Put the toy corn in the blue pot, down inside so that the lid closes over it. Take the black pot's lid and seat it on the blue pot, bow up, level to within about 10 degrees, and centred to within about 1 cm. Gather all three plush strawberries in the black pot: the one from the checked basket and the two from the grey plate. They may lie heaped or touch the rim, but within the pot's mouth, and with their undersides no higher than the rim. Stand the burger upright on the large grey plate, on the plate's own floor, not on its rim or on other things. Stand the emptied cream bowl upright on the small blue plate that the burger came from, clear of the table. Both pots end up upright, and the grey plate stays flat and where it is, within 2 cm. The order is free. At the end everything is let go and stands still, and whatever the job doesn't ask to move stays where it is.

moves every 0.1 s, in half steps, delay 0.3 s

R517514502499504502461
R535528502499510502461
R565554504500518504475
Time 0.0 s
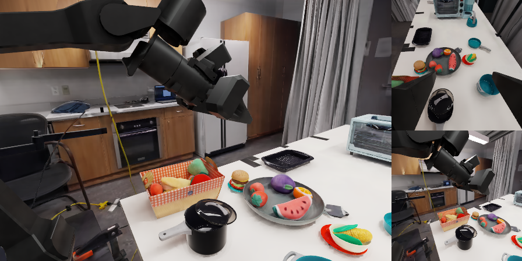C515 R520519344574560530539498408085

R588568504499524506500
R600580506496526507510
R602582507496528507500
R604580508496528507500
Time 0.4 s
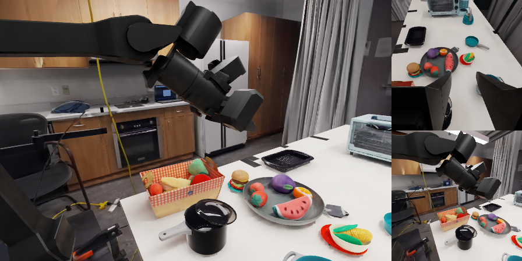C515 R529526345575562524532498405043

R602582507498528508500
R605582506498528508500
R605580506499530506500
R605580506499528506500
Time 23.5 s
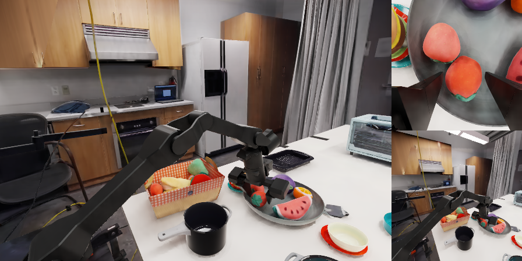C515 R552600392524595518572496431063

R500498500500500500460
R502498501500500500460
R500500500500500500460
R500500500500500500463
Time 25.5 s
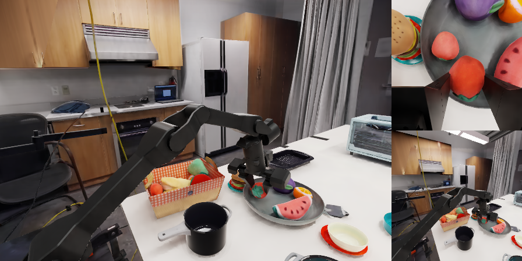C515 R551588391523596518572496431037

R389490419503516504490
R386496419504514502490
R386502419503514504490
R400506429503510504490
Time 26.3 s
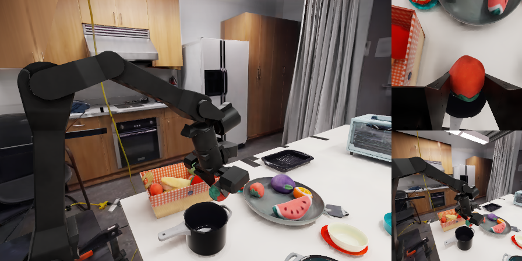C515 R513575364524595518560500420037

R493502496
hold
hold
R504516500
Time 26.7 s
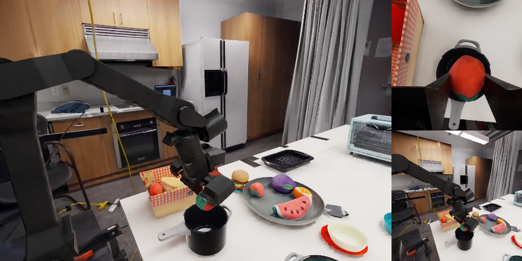C515 R506576360524595518559500419037

R510534503
R512560504
R512574506
R508574506
R508562506
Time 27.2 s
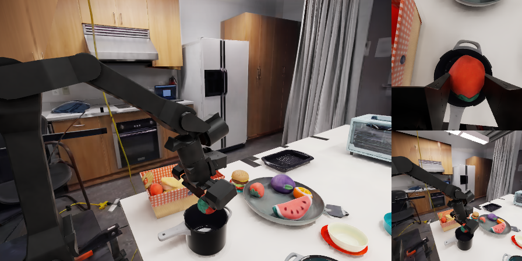C515 R507581360525595518559500419037

R505544503
R504532502
R502516501
R500506500
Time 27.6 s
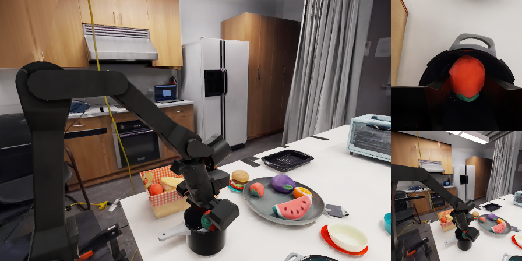C515 R509594361525595518559500419037

hold
hold
R500500500500500500520
R500500500499500502520
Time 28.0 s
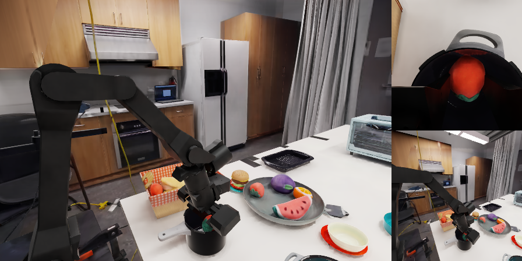C515 R509597361525595518559500419037

R500500500499500502519
hold
hold
hold
hold
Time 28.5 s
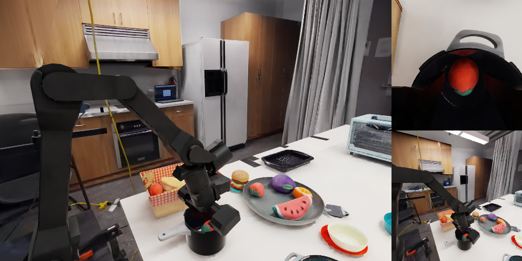C515 R509597361524595518559500419057

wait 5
R496476498
R494452495
R505416507504506500500
R515394519509512500500
R552424556518530500500
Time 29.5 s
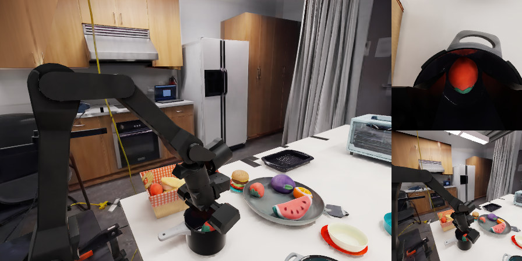C515 R509594361524596517559500419055

R582468587523542503500
R599494600525548504500
R599496600527548505500
R598500597525546504500
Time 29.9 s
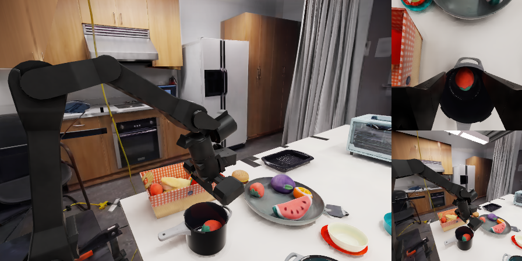C515 R516579368526594521547507412055

R596504598522542505500
R585512584514530503500
R574518571511518501500
R550518548504508500500
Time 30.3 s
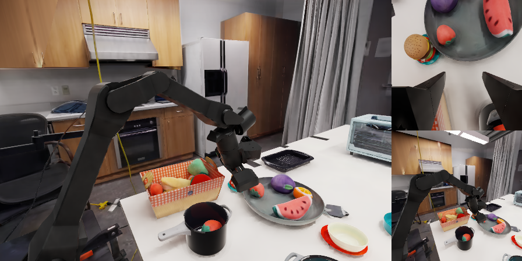C515 R536580388531591527516523404055

R533514532
R516506517
R505500507
hold
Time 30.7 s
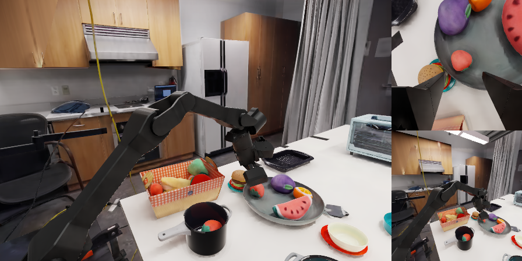C515 R549584400534590529505529404055

hold
hold
hold
hold
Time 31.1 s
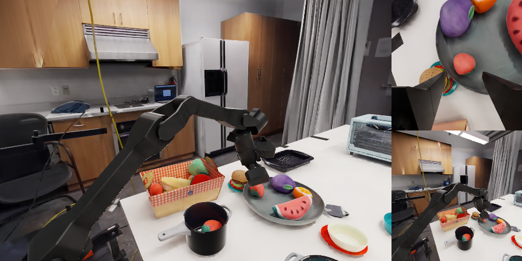C515 R550584402533590528505529404055

R508522506500500500508
R515548510500502500508
R519564516500500500506
R518568518
R515552514
R511532510
R504514505
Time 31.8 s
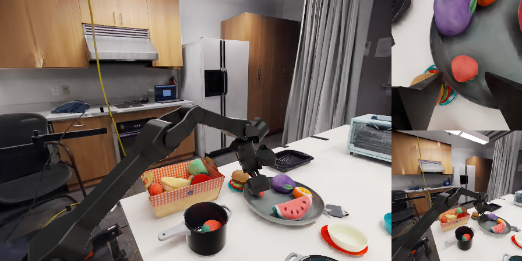C515 R553594404534590528504529404063

R502504501
hold
hold
hold
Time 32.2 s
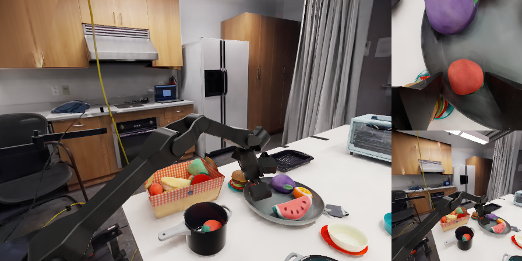C515 R554600405534590528504529404063

hold
R500498500500500500460
R500500500500500500460
R500500500500500500460
R500500500500500500464
R500500500500500500465
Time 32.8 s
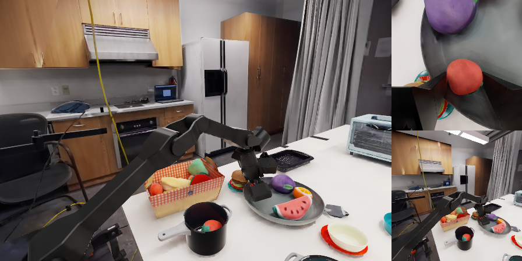C515 R554600405534590528504528404043

R500500500500500500465
hold
hold
hold
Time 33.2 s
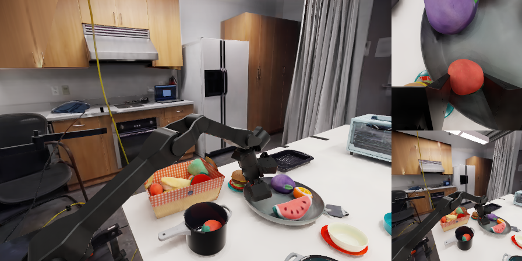C515 R554600405534590528504528404036

hold
R496476498
R496452495
R489410490
R485380486500498500490
R450402457487482512490
R421438426476468521490
R401476409468458531490
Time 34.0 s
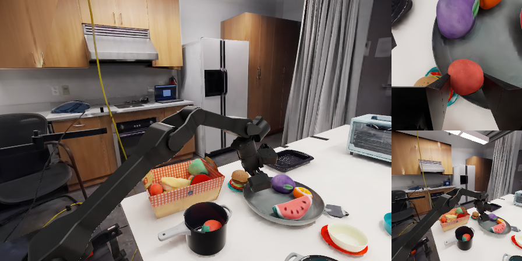C515 R553588404533590528504528404036

R397492403468456533490
R397494403468454533490
R396496400466454532490
R397496403469458529490
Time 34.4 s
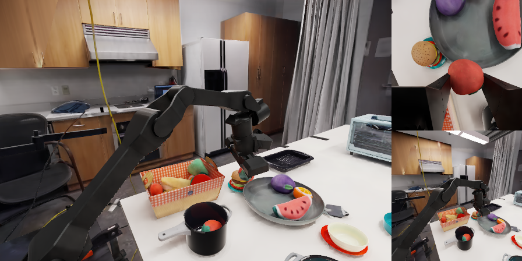C515 R537575390513597518522515404036

R398500401470460527490
R412506413478472520490
R425510426486482513490
R449512449495492506490
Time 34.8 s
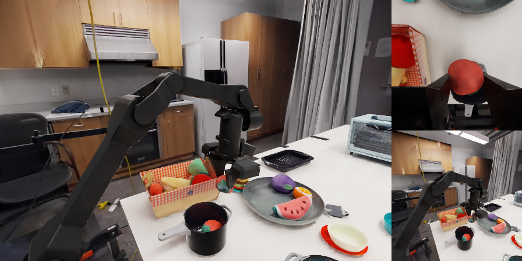C515 R516574370489599498549504413036

R468510466
R485506486
R496502495
hold
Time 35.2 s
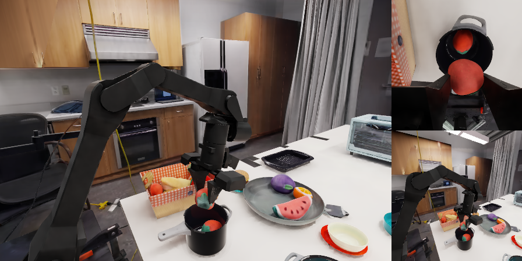C515 R503575357481597488558501419036

hold
hold
R500518500
R496538498
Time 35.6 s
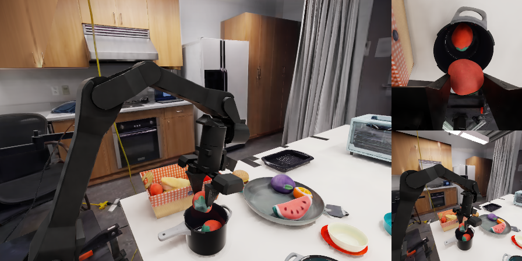C515 R502576356482598489558501419036

R495564497
R495580497
R493580496
R496570495
R496550498
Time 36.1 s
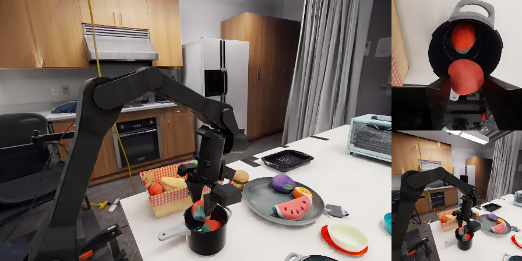C515 R501584355482598488558501419036

R498534499
R498516499
R500504500
hold
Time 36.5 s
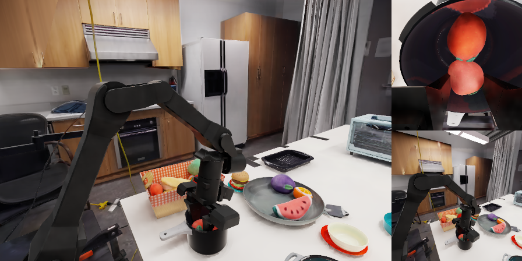C515 R500596355482598488558501419036

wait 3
R500500500500500500520
R498502499498500499520
R500500500500500500519
hold
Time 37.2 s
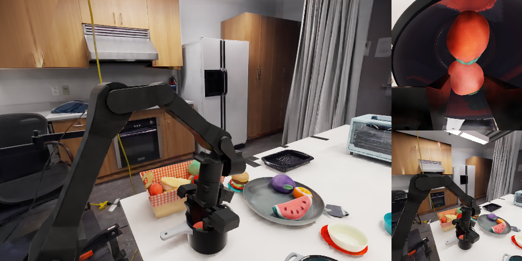C515 R500598355482598489558501419036

hold
hold
hold
hold
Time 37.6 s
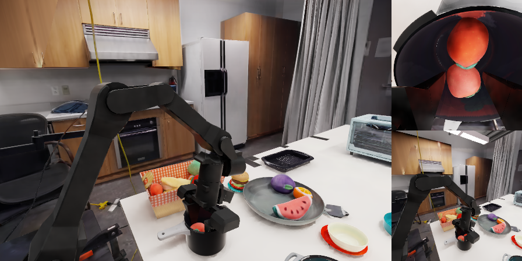C515 R500598355482598488558501419055

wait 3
R502478501
R503456504
R502416505
R502388510
R474404547508494506500
R443434576514490512500
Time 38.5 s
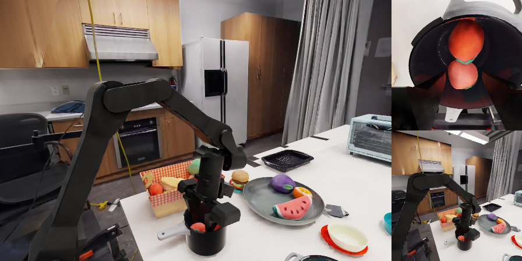C515 R501592355482598488558501419055

R422470600519486516500
R420484605520486519500
R417492606520486519500
R417490606520486519500
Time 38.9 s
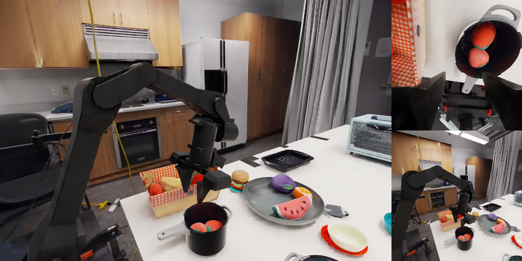C515 R494575366478597493562509422055

R418498604519488516500
R418504604517488515500
R430516588511492510500
R441522576506496505500
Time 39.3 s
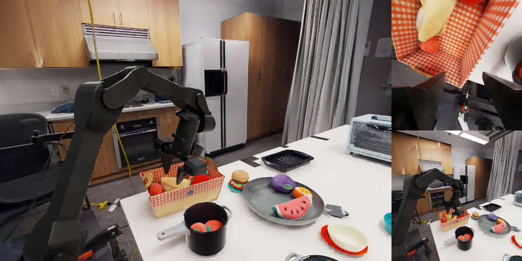C515 R478573387466594503567527431055

R460520552
R474516534
R488510514
R497504505
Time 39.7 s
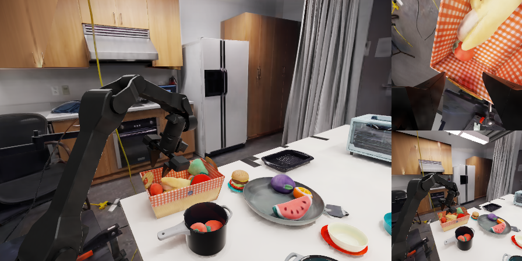C515 R465577404460591507568535436055

hold
hold
hold
hold
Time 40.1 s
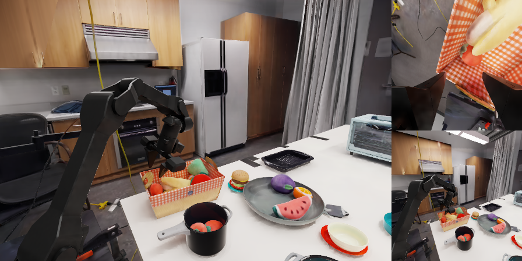C515 R462578407460591507568535436055

R501518498
R497536496
R496558498
R496572500
R496566498
R496554500
R497534501
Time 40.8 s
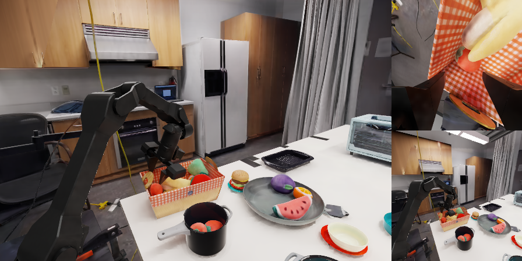C515 R462586406460591508568535436055

R498526499
R497514501
R497506501
R500500500
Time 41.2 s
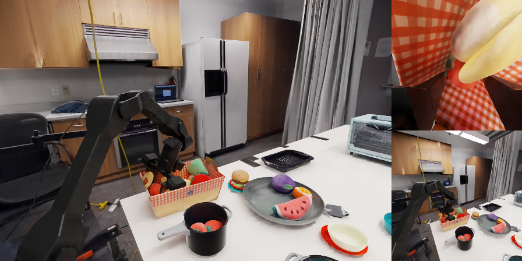C515 R461596406460591508568535436055

hold
hold
R501502498500500500460
R500500500500500500460
R498500499500498500460
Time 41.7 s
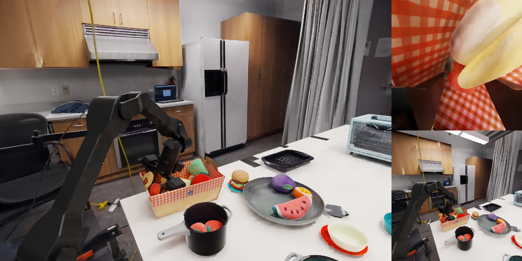C515 R461597406460591508568535436055

R502498501500500500463
R502500501500500500463
R500500500500500500463
hold
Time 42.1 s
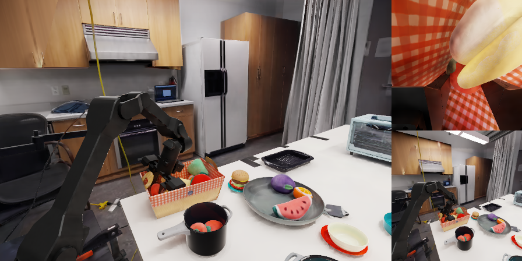C515 R461597406460591507568535436037

hold
hold
hold
R495482502
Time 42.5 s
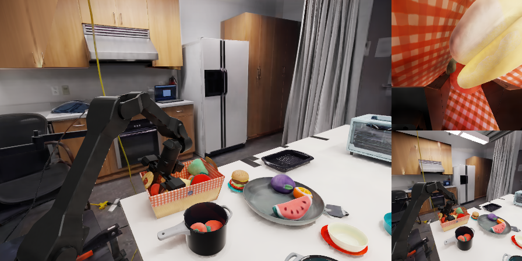C515 R461597406460591507568535436037

R490462502
R494434508
R497420510
R519400507499500497490
R538388506497502496490
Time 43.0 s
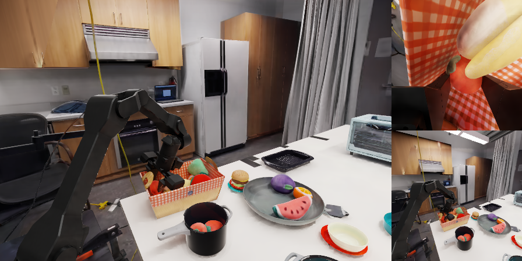C515 R460593407460591508568535436037

R565428461491508491490
R581474416485512486490
R589502395481514484490
R589502397481512484490
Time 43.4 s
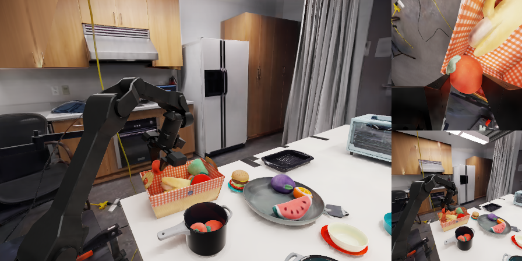C515 R465573407461592507568534435037

R586500398481512484490
R589500395481512484490
R587502396483512485490
R586506398485510486490
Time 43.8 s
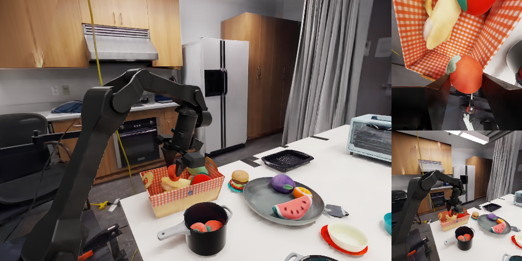C515 R482572388471596498564518426037

R574512412489508490490
R563516424494504495490
R542514448
R529510465
